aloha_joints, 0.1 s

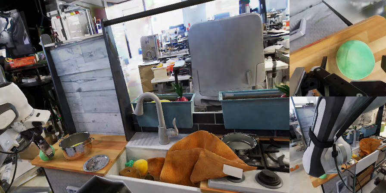R joints 41 64 -9 -92 36 172 24, 614 352 36, 27 15 -95, 32 92 23, 89. Camera 171 -366 420, 86 41 -30, 37 -91 -18
[0.722, 1.122, -0.160, -1.608, 0.628, 3.002, 0.420, 1.00]

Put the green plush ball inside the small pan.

[0.724, 1.136, -0.164, -1.586, 0.624, 2.998, 0.423, 0.95]
